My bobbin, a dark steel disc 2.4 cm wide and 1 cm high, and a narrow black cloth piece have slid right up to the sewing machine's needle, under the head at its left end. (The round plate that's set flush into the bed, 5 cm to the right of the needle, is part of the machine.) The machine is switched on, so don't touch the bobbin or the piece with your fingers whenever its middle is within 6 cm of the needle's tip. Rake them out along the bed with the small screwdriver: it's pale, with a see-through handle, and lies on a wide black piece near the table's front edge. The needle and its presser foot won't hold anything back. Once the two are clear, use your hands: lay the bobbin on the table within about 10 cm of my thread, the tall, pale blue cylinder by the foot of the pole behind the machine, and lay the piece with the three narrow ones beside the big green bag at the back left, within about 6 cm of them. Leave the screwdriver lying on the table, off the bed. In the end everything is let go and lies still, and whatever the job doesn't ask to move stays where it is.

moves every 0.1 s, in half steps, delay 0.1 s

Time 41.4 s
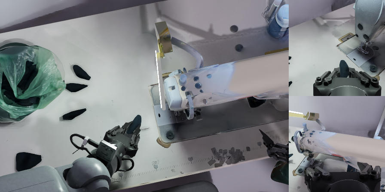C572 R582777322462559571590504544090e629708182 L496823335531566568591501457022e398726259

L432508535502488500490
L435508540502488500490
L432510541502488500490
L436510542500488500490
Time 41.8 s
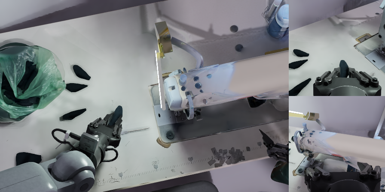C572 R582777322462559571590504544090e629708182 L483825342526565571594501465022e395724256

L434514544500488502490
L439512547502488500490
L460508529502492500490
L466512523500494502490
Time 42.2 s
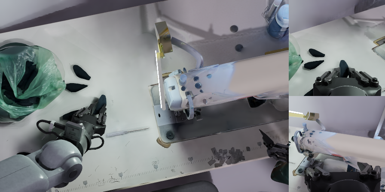C572 R582777322462559571590504544090e629708182 L472827350520565573596502472022e394723255

L468514523500494500490
L462514528500494500490
L470512522500494500490
L477510517
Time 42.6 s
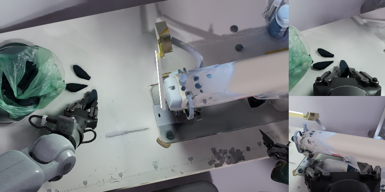C572 R582777322462559571590504544090e629708182 L466829355517565574597502476022e395724256

L487508511
L493512504
L497514503
L498518501
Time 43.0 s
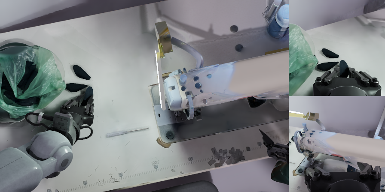C572 R582777322462559571590504544090e629708182 L465831356517565574597501477022e395724256

L496518501
L496520499
L499516498
L499512498500500502515
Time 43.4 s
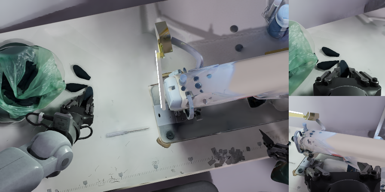C572 R582777322462559571590504544090e629708182 L464833357517565574597502477023e396725257

L499506496500500500515
L499506496500500500511
L499506496e501496506
L501506496e501494506
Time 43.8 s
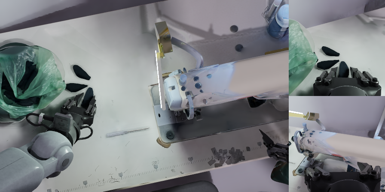C572 R582777322462559571590504544090e629708182 L464834357517565574597501477035e396726257

hold
hold
hold
hold
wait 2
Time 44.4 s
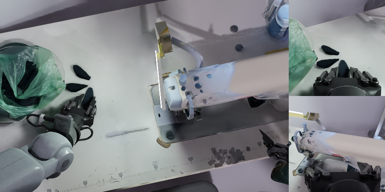C572 R582777322462559571590504544090e629708182 L464834357517565574597502477035e396724257

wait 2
L495474486
L492450473
L498434456498498500500
L505434446494496499500
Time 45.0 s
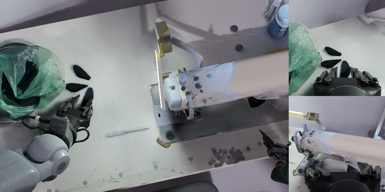C572 R582777322462559571590504544090e629708182 L462827352514566574598503478035e392721253

L510432441494494499505
L507430444496494501505
L512456466
L513482491
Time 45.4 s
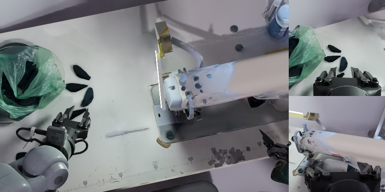C572 R582777322462559571590504544090e629708182 L462816341511569572598503482039e387715247

L504496501
L502496500
L502496500
L504496501
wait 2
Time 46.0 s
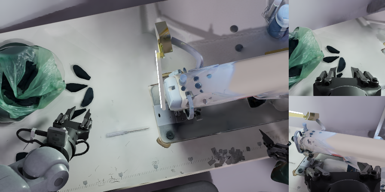C572 R582777322462559571590504544090e629708182 L462815342511569572598502482039e387715247

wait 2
R500500502e505498503
R497502505500498498500e519490515
R493506511499496498500e538478532
R488512514497494497500e555468553
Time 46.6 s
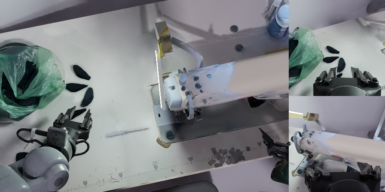C572 R582777323462559571589504545090e633706186 L463815342512569572598502482039e387715247

R482516516495492495500e567458572
R473524516494488492500e576450595
R465530518494486492500e577448613
R457538516491488494500e573448633
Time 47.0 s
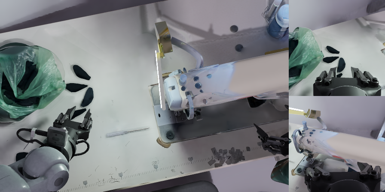C572 R578780328461562568587502549090e645698203 L463815342512569572598502482039e387715247

R448546510487488493500e563452649
R438556501485486492500e551458665
R431562496485486494500e534466675
R428570484483486494500e516478679
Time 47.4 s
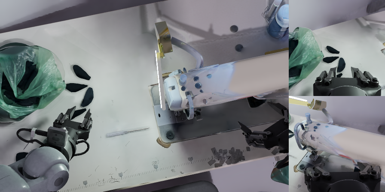C572 R569789330460569560585503553090e655691232 L463815342512569572598502482039e387715247

R426574474483488492500e498492679
R426576466484488490500e483504673
R425576453482488491500e469514661
R430572450483488492500e459524644
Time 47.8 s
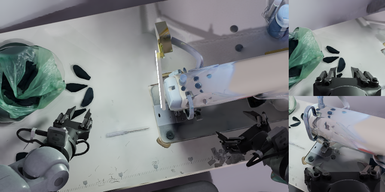C572 R557803325462578550582504556090e653690263 L463815342512569572598502482039e387715247

R439564448485490492500e453528626
R449556448485492492500e452528606
R456544454489492493500e455528582
R468534463493494494500e463524559
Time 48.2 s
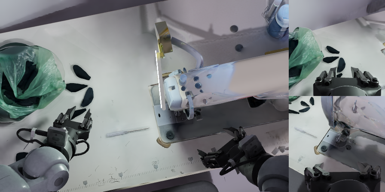C572 R548814316464584541580505560090e646694284 L463815342512569572598502482039e387715247

R479520476495496497500e477516536
R490510489e490506516
hold
hold
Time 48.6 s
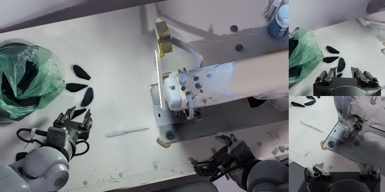C572 R545816313465585539579505561090e641697292 L463815342512569572598502482039e387715247

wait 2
R476512513500512500485
R453524526498524500485
R450518512498512500489
R448516510500508500482
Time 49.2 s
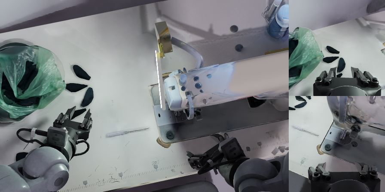C572 R539820317471586543586504550074e632703301 L463815342512569572598502482039e387715247

R457520516500516500485
R451520517500514502489
R468512507500506502500
R474508506500506500485
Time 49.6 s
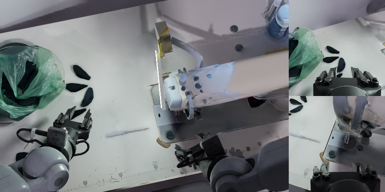C572 R532822319474586545590505543061e624709307 L463815342512569572598502482039e387715247

R480510507498510500485
R473508508500508502490
R480506507500506500500
R483506504
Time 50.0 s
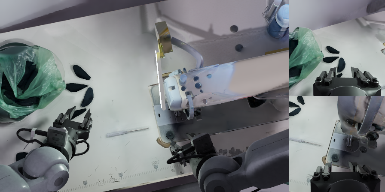C572 R529824321478586546593504537047e619712310 L463815342512569572598502482039e387715247

R485506504500504500500
R488506505500506500500
R487506503
R486504505500504502500
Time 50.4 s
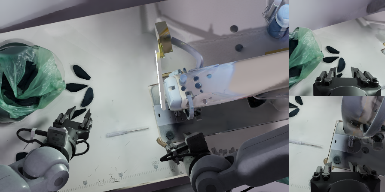C572 R526825322479586546594504535047e616714312 L463815342512569572598502482039e387715247

R491504502
R496502501
hold
hold
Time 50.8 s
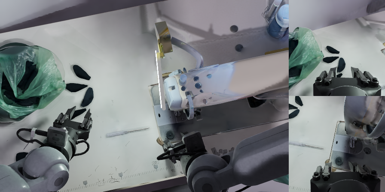C572 R525826322479586546594505533047e614715312 L463815342512569572598502482039e387715247

hold
R497510503
R494522507
R491528510
R491528512
R494520509
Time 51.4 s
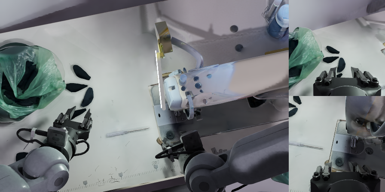C572 R524830324479586547594505533047e613717313 L463815342512569572598502482039e387715247

R495514505
R496506501500500500462
R498502501500500500462
R498500500500500500473
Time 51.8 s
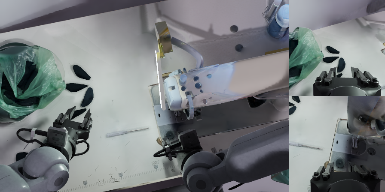C572 R524832325479586547594505533023e611718313 L463815342512569572598502482039e387715247

R500500500500500500487
R500500500500500500487
R500500500500500500487
R501484494
R504470491
R503460488
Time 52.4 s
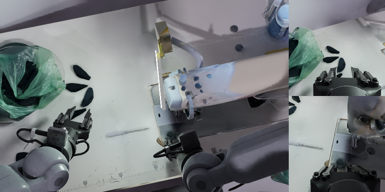C572 R524830323480586546594505533023e612717313 L463815342512569572598502482039e387715247

R506458491
R503472495
R502488500
R501496504
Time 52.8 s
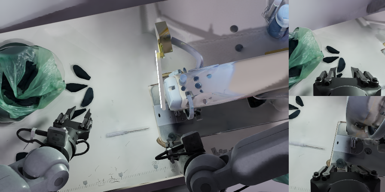C572 R525825322479586546594505533023e614715313 L463815342512569572598502482039e387715247

R500496502
R500496502
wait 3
R528490505500502500490
R558480508500504500490
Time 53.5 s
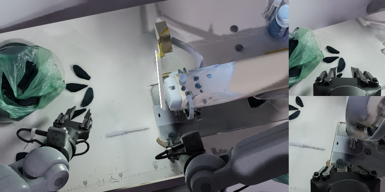C572 R526824322479586546594505533023e617713311 L463815342512569572598502482039e387715247

R576478510502506499490
R552486506
R549486504500504500490
R559480504500504502490
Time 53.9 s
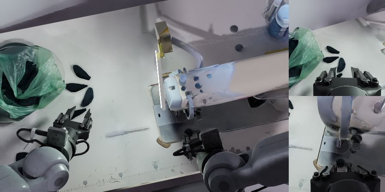C572 R536820324480586548595505531023e626708305 L463815342512569572598502482039e387715247

R578478509500508500490
R554486507
R562472509502506499490
R580454509502506500490
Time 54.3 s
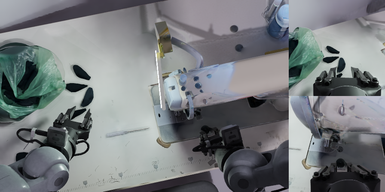C572 R548816325482585549596504528023e637701295 L463815342512569572598502482039e387715247

R585426513502510500490
R570404517502512500490
R547390518503510503490
R540384522505510503490
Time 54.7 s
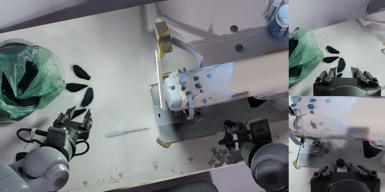C572 R562799326485586549597504523023e649692275 L463815342512569572598502482039e387715247

R538384522506510501490
R537382525506508501490
R537392544503512503490
R539400567503518503490
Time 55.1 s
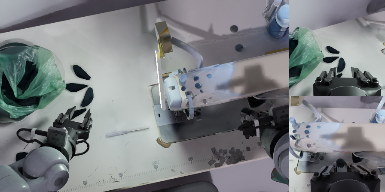C572 R568778329487586549598505517023e655690260 L463815342512569572598502482039e387715247

R530434581504518501490
R522464586504516499490
R516482580500516500490
R506488551500510500490
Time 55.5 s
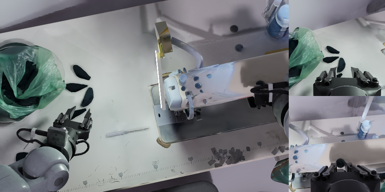C572 R574770344493586551600505504023e654690262 L463815342512569572598502482039e387715247

R506494551499508498490
R510500562496512499490
R514498579498516500490
R506498551500510500490
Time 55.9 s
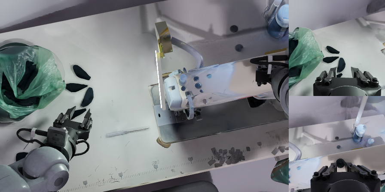C572 R576769355498587550600505495023e651688272 L463815342512569572598502482039e387715247

R506502551498510500490
R512510561496516501490
R517508576496520499490
R507506549498512500490
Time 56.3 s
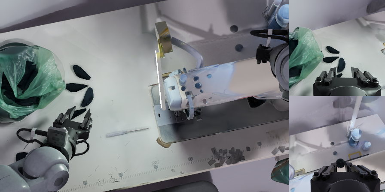C572 R578770367503588548599505484023e647687281 L463815342512569572598502482039e387715247

R505512548498512500490
R511520556494516501490
R516524570494520501490
R510516546496512501490
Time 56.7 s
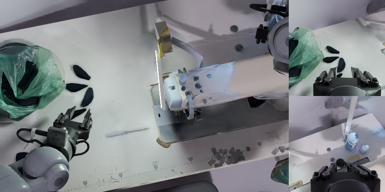C572 R580772378508589545596505473023e642686290 L463815342512569572598502482039e387715247

R508520543496512501490
R511526556494518501490
R514530569494522501490
R506520545496512499490
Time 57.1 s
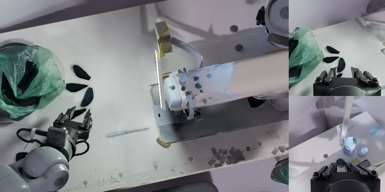C572 R583776389512591540592505462023e636686299 L463815342512569572598502482039e387715247

R506530536498516500490
R508546543498524500490
R510552544498524500490
R504560534499524498490
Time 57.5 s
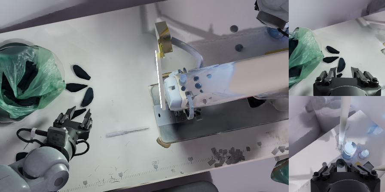C572 R584782397518591538586505449023e629688306 L463815342512569572598502482039e387715247

R504570526500526498490
R500568518500522498490e458544531
R501572513499518498490e463550524
R500578510499518498490
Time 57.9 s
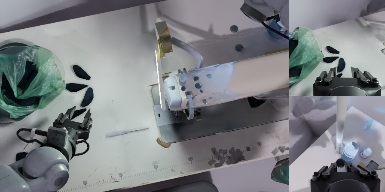C572 R585794403525590535576505435023e621694313 L463815342512569572598502482039e387715247

R501578506500516498490
R495576503500508500490
R496580499
R499584496e477554503
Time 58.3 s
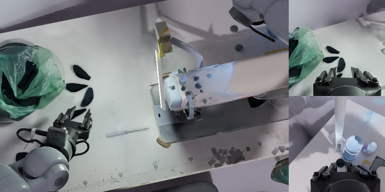C572 R585808405527590534571505429023e615702316 L463815342512569572598502482039e387715247

R501556494e486546499
R498552491
R496550499
R499552496
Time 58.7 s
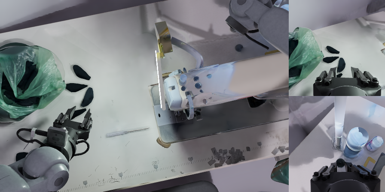C572 R585819405527590534571505429023e612708316 L463815342512569572598502482039e387715247

R499544496
R501536496
R499526496
R499522498e493524496
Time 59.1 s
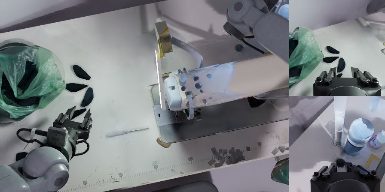C572 R585825404528590533570505429023e610712316 L463815342512569572598502482039e387715247

R499520498e493524496
R499524494
R499520496
R498518500
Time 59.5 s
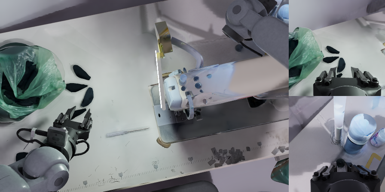C572 R585828404528590533570504429023e609715316 L463815342512569572598502482039e387715247

R498518500
R499514498
R499510498
R498506500
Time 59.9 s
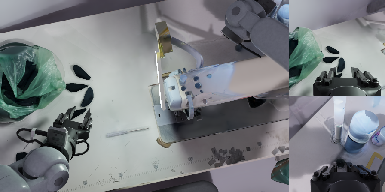C572 R585830404528590533570504429023e608716316 L463815342512569572598502482039e387715247

R499506498
R499504498
R499504498
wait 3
R500502500500500500520
R500504500500500500520
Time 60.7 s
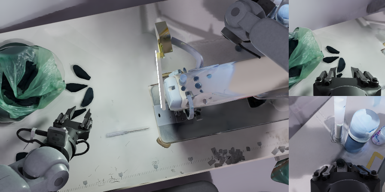C572 R585830404528590533571504429025e608715316 L463815342512569572598502482039e387715247

R498468500500500500516
R496432499500500500505
R497406505
R496402507
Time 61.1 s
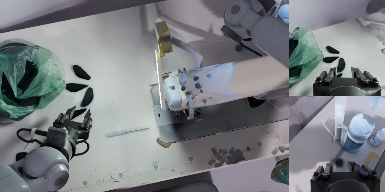C572 R584821403528590533571503430041e611712316 L463815342512569572598502482039e387715247

R499440506
R499474506
R502496499
R502498499
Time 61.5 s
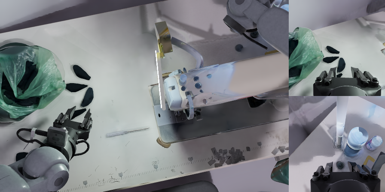C572 R583813404528590534571504430041e613708315 L463815342512569572598502482039e387715247

R504496501
R504496501
hold
hold
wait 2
